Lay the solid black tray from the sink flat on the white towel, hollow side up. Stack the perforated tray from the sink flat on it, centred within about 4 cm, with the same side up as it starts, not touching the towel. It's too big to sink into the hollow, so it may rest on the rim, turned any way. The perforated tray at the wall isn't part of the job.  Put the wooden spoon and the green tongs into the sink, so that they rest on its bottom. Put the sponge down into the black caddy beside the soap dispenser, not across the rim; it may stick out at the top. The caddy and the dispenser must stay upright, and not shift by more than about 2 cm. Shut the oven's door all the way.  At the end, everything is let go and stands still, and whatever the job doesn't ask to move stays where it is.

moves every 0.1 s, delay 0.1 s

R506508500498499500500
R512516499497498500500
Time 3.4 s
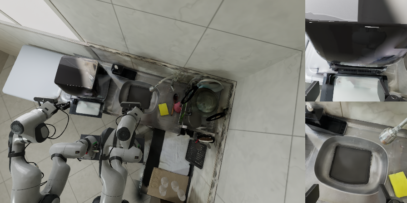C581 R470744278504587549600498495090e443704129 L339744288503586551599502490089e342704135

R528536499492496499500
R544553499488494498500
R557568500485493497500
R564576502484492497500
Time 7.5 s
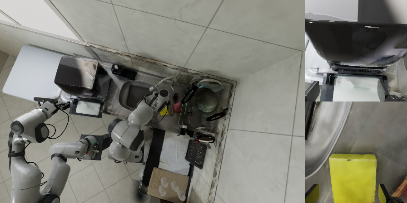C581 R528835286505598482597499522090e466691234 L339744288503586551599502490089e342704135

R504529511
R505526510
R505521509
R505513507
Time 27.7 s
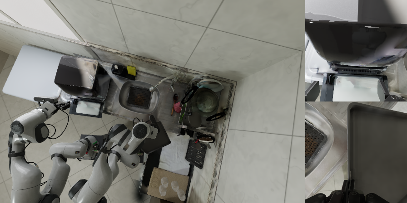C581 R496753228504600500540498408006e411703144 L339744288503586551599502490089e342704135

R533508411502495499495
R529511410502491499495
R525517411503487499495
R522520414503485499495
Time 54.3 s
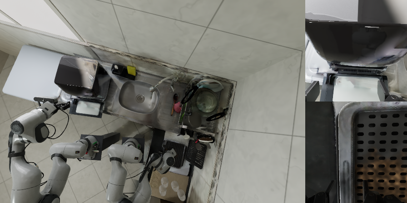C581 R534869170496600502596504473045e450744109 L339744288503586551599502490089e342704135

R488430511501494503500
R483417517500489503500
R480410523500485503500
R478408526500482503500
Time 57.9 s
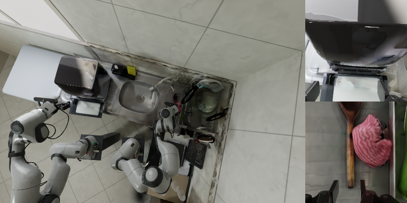C581 R550829271527596509594476475037e509707164 L339744288503586551599502490089e342704135

hold
hold
R501499498
R501499498
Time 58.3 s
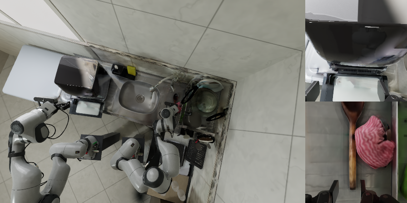C581 R550829271526596509594476476037e510708164 L339744288503586551599502490089e342704135

R501499498
R501499498
R501499498
R500499498
R500499498
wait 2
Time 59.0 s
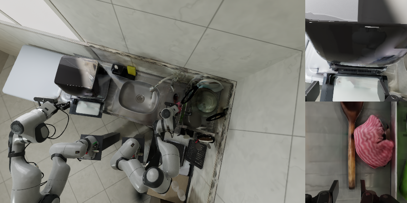C581 R550829270526596509594476475037e510708163 L339744288503586551599502490089e342704135

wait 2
R500502500500500500493
R501505501501500501493
R503512502501500502493
R506519504501500503500
R508525507501500503500
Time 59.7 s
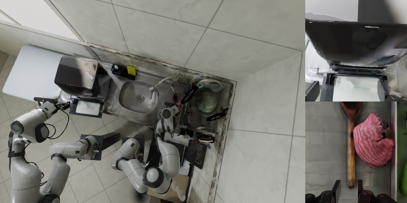C581 R551831269526596508594477475030e510709164 L339744288503586551599502490089e342704135

R510528512
R510529516
R511529518
R511524517503499499500
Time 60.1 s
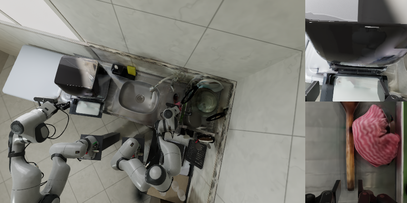C581 R552837269523597507595480475030e513712165 L339744288503586551599502490089e342704135

R511520515503499499500
R510514513503499498500
R509510512503500498500
R507508511503499497500
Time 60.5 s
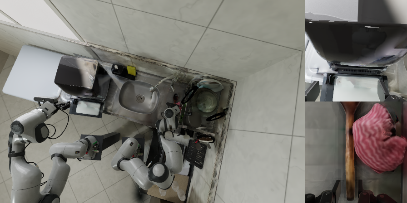C581 R553841270522597508595481475030e516715166 L339744288503586551599502490089e342704135

R507506511503499497500
R506506510502499497500
R506505510502500498500
R506505510502500498471
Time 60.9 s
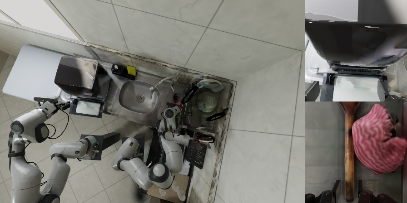C581 R554842270522597508595480476030e517716166 L339744288503586551599502490089e342704135

R505505509502500498471
R503504507502501499471
R501503504501501499487
R500502501
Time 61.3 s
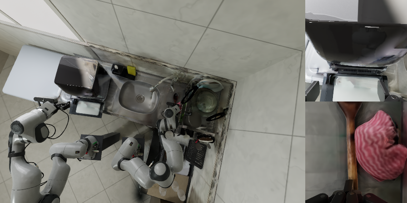C581 R555842273524597510595479476001e518717167 L339744288503586551599502490089e342704135

R500502499
R500501498
R499501498
R499501498
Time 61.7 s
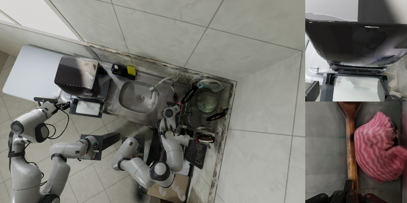C581 R555843273524596510595479476001e518718168 L339744288503586551599502490089e342704135

R499501498
R499501498
R499501498
R500501498
R500501498
R500501498
R499501498
R500501498
R500500498499500501534
R500500498498500502534
R500497498495499505534
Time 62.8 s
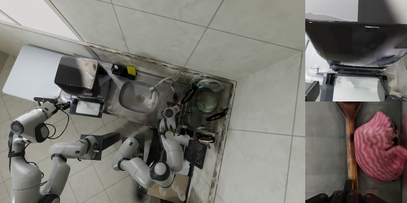C581 R555843273524597510595479475014e518718168 L339744288503586551599502490089e342704135

R501494498493498508520
R501491501492497509506
R502488504493497508500
R500488507495497507500
